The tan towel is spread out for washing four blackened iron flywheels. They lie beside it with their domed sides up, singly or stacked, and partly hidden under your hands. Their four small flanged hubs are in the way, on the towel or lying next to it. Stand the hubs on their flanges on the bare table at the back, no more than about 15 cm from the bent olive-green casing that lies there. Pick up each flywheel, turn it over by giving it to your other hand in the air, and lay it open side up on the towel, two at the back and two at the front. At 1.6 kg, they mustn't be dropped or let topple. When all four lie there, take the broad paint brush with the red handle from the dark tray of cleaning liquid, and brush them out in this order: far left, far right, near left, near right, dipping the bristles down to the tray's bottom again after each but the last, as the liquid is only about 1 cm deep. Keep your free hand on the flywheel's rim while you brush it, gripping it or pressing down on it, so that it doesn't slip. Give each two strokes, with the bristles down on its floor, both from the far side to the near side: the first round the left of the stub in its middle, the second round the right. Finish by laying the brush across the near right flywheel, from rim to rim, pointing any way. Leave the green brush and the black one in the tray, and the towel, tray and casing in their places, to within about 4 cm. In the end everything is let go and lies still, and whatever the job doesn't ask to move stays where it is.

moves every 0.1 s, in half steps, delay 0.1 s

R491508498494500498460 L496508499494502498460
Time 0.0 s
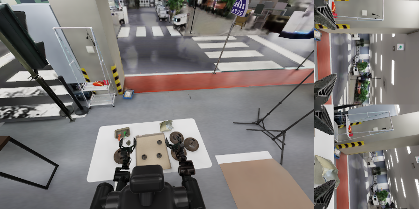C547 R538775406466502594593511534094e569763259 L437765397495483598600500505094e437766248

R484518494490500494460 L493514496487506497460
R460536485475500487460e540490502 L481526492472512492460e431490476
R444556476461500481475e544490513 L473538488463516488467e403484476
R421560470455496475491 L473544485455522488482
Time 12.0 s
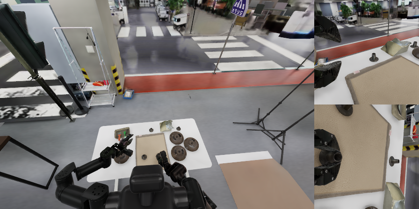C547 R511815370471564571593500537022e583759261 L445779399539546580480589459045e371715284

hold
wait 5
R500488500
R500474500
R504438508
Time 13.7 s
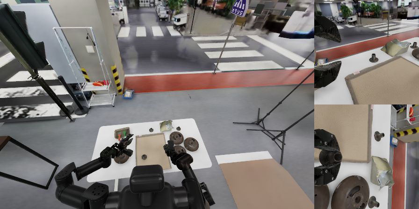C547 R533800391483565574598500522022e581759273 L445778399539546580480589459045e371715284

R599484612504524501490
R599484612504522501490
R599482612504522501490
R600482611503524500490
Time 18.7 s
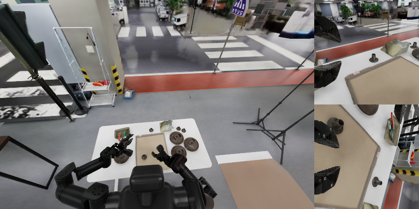C547 R497799371453564561579498562045e586757277 L445778399539546580480589459045e371715284

R408518417
R434516439
R457510458
R483504483
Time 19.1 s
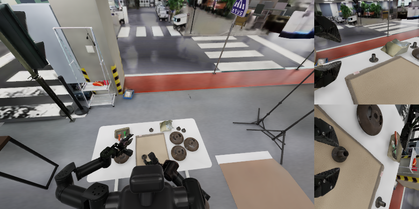C547 R481802358452564560577500563049e577761271 L445778399539546580480589459045e371715284

R494504492
hold
hold
R496510505
R491520511
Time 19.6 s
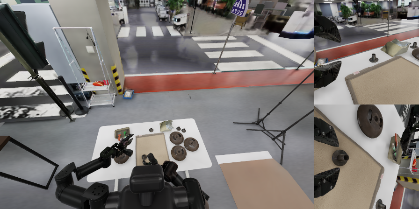C547 R480803356451564559577500563049e576762271 L445778399539546580480589459045e371715284

R482536521
R477546530
R477544530
R477536528
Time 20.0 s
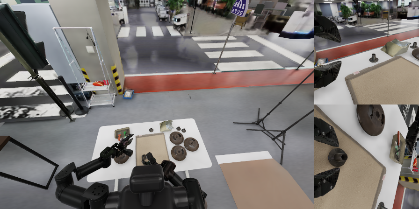C547 R476810361452564560578500563049e573762273 L445778399539546580480589459045e371715284

R481526523
R485520518
R491510511500500500460
R495502503500500500460
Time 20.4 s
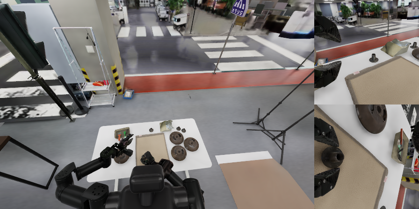C547 R473815365452564559578500563046e570763277 L445778399539546580480589459045e371715284

R497500500500500500460
R500500500500500500477
R500500500500500500478
R500500500500500500478
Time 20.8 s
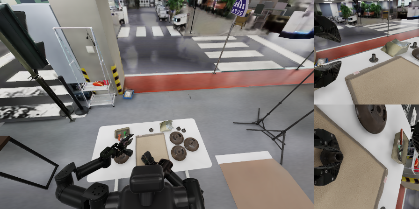C547 R473815365452564559578500563023e569763277 L445778399539546580480589459045e371715284

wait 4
R500488500
R500474500
R501440508
R501414514
R510416545503506503490
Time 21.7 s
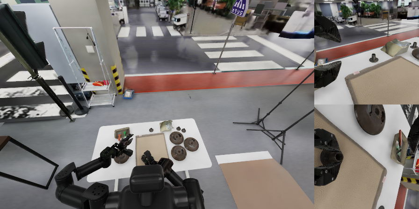C547 R473809365452566558577500563023e568763278 L445778399539546580480589459045e371715284

R520434569503510503490
R534462602503516503490e489490556
R543482623502518501490e492486566
R553496633501520498490
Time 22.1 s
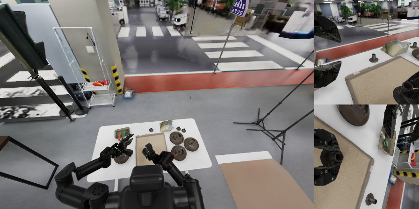C547 R477799379456565562582501558023e565762286 L445778399539546580480589459045e371715284

R548492632503520500490
R545494629502520501490
R547494631502518501490e488468576
R547492631502518501490e490460580
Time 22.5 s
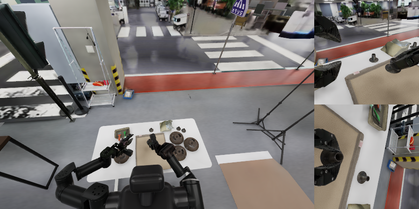C547 R487799404464565568589501546023e561758299 L445778399539546580480589459045e371715284

R553492633501520498490
R548494629501518498490
R544492628502518501490
R540504612500516500490
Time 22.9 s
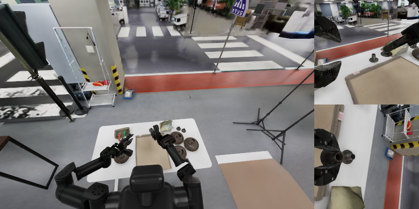C547 R497799430474564572594500535023e557750314 L445778399539546580480589459045e371715284

R532516592500514500490e473442563
R517548554500508500490e478460542
R514574527
R503576503
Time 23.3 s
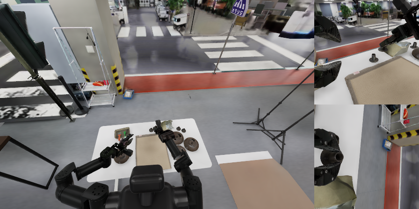C547 R502805446479563574596500527023e551741324 L445778399539546580480589459045e371715284

R501558498
R499532502
R497524500
R496510502502500501520
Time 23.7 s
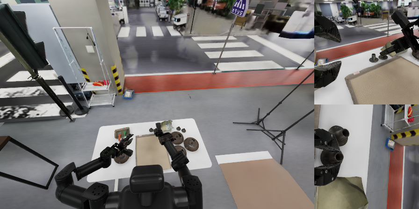C547 R503816445480564574596500527023e547739325 L445778399539546580480589459045e371715284

R499502502500500500520
R498502499500500500518e505494507
R498500499500500500508
R506500502
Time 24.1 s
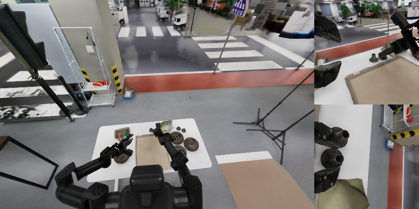C547 R502817445479564574596501527041e546739326 L445778399539546580480589459045e371715284

hold
R497502497
hold
hold
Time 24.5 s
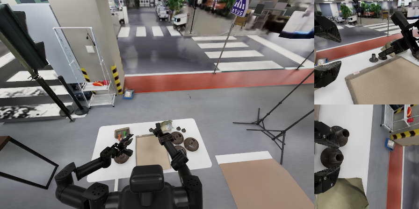C547 R502817446479564574596500527042e546738326 L445778399539546580480589459045e371715284

hold
hold
hold
R500486500 L504500495494498492500
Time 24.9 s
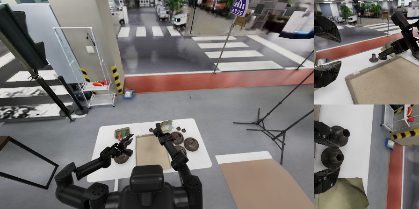C547 R502817445479564574596500527042e547738326 L445778399539546580480589459045e371715284

R499472502 L508500491484494484500
R501444498 L514498486474492475500
R504424495497500500500 L521496481466490466500
R522432477492502501530 L526492478458486454500
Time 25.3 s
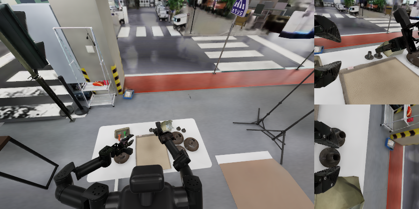C547 R503810445480565573596500526042e552739325 L447779396543552574495583445045e371714284

R538450458484504500530 L529494475450482448500
R566478430476508498524e570502488 L528494476447482448500
R579486415470510496509e570502485 L528494476447482448500
R594492407467508493500 L528494476448482446500
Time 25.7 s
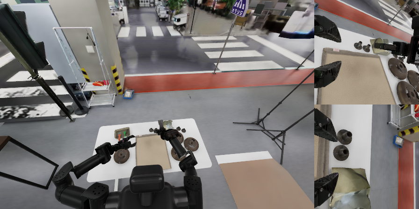C547 R512802434484575564598502522071e563740324 L454779390556559559530551420045e371714284

R588488404467510496500 L528496476447480445500
R594488407467512496500 L526498475446480447500
R590490406466510497500 L528500473446482447500
R593492405466512497500 L528502473444482445500
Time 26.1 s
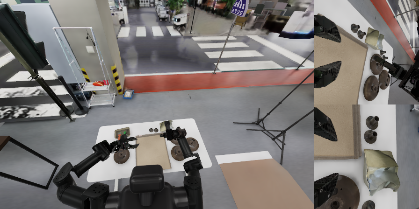C547 R530800413492590544599502515072e571741320 L461777384572553544553499415045e372716284

R590494406464512499500e539494488 L528504473444482445500
R587500403463512500500e581474487 L526504472446482447500
R607500397461512491500 L526504472446482447500
R606504398462512489500 L527506471443482447500
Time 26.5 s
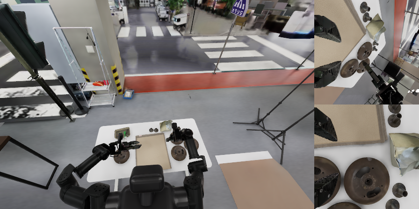C547 R546797394493598521600506506072e580739318 L468776377586536536551446433045e374721284

R603508406466508487500 L527506471443482447500
R568524434476504491500 L529506469444482445500
R545538462488502493500 L529508469444482445500
R513542482494502498500e514486499 L524510471451484453500
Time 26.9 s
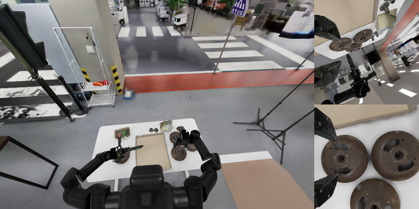C547 R562800379499600501600501500072e597728315 L474776372592514537527409470045e377728282

R505540491e513480503 L521508475457488461500
R507518498 L515506482469492471500
R501506498 L513506488480494480500
L505504494491496489500
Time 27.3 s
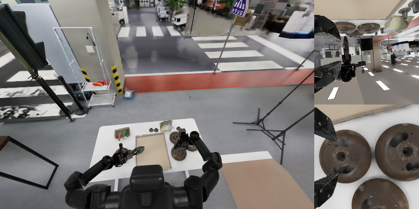C547 R564806377500600499600500499072e599726315 L478776368590502543503400497045e379733280

Re506488502
Re506488502
hold
hold
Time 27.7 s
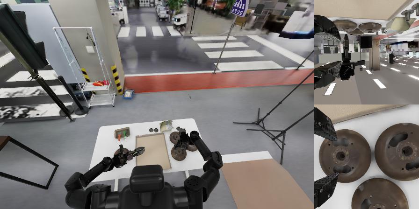C547 R564806377500600499600500499072e599725315 L479777367590500544500400500045e380734279

hold
hold
hold
hold
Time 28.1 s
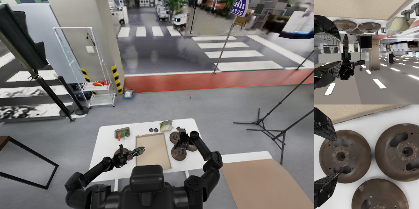C547 R563806377500600499600500499072e599725315 L478777367590500544500400500045e380734279

hold
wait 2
R498514499
R495528496502500501500
R495538493500500503496
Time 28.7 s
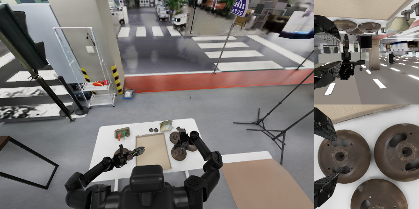C547 R563807377500600500600500499072e599725315 L478777367590500544500400500045e380734279

R497538495
R498530496500500500492e497500503
R498520496498500499494e500496503
R504512498500500497494
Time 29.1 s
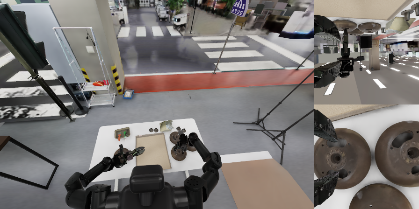C547 R562814376499600500600501499067e598727315 L478777367590500544500400500045e380734279

R503508500
R500506497500500500460
R500504497500500500460
R498502499499500502460
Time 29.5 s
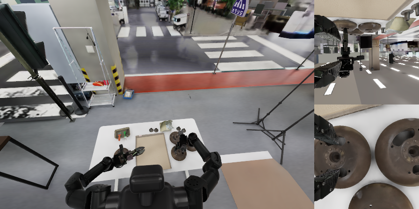C547 R563815376500600501600500499056e598727315 L478777367590500544500400500045e380734279

R498502499499500502460
R498502499500500500460
hold
hold
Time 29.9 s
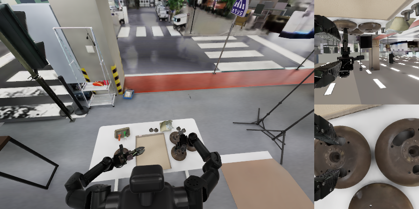C547 R563815376499600501600501499056e598727315 L478777367590500544500400500045e380734279

hold
hold
R498490499
R498478499
R497458500500498503490
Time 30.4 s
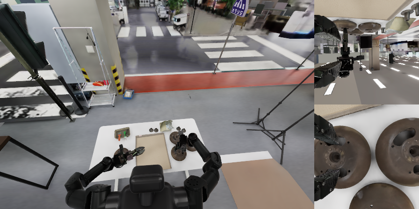C547 R563815375500600500600500498056e599727315 L478777367590500544500400500045e380734279

R494440510
R472422515504498514490
R452412514504498527490
R426410511505498541490e524468497
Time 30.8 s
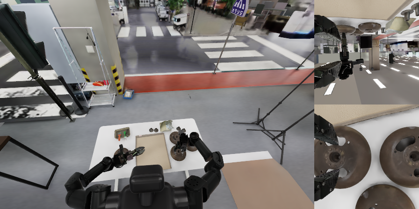C547 R559806373493600497600507499056e601724314 L478777367590500544500400500045e380734279

R411414509506498549490e521476494
R401426503503496555490
R398436500504496558490
R398444500502498559490
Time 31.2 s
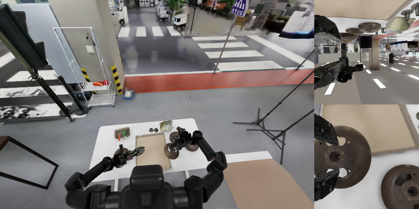C547 R541793372460592498592540501056e604723313 L478777367590500544500400500045e380734279

R396446499501498561490
R395446498500498562490
R396446499500500565490
R399448499499500567490e466538500
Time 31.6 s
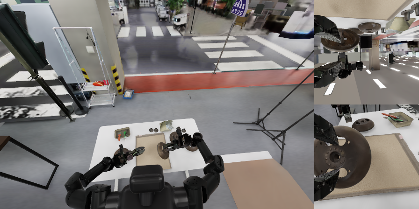C547 R522787370428569496569573502056e599730311 L478777367590500544500400500045e380734279

R401446500497500568490e462534505
R405448498499498567490
R403450497497498568490
R418446499498498561490
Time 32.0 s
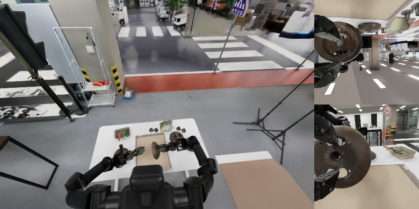C547 R503784368406532494532595501056e591738311 L478777367590500544500400500045e380734279

R429448503499500551490e465510517
R454458505500500537490e482498516
R469468503502498523490
R484466507501498514490
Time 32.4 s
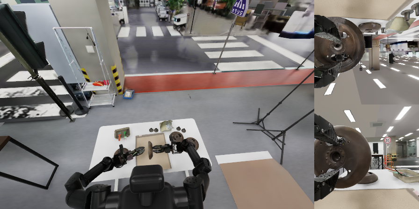C547 R492781367400506493506600499056e584742313 L478777367590500544500400500045e380734279

R490458512503500513490
R491458514504500511490
R493460512502500510490
R493460512502500510490
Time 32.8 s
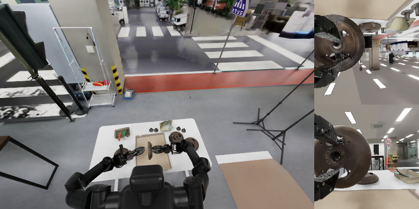C547 R491782366400505492505600499056e583742313 L478777367590500544500400500045e380734279

R493458512502502510490
R495466509502502510490
R497484503
hold
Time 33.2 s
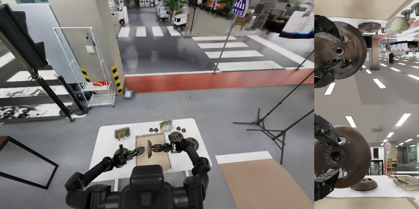C547 R491777368400500493500600500056e583741314 L478777367590500544500400500045e380734279

hold
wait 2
L513500497499496502500
L526502493499494502500
L540500489
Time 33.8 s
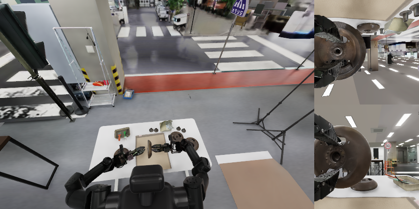C547 R491777368400500493500600500056e583741314 L480777367589501546501400500045e380734278

L544502495500498500500
L540498499
L534498497
L518498500500500500460
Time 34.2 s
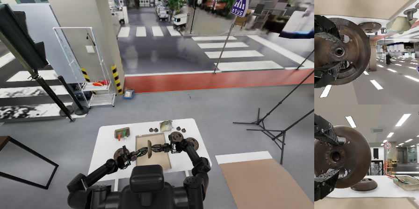C547 R491777368400500493500600500056e583742314 L487777367588501547501400500045e382737278

L507498498500500500460
L501498498500500500464
L501498498500500500477
L501498498500500500477
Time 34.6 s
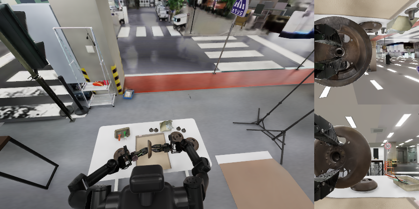C547 R490777368400500493500600500056e583742314 L489777367588501548501400500024e383738278

L501498498500500500477
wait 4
R502500501500500500514
R502500501500500500509
R502500501500500497508
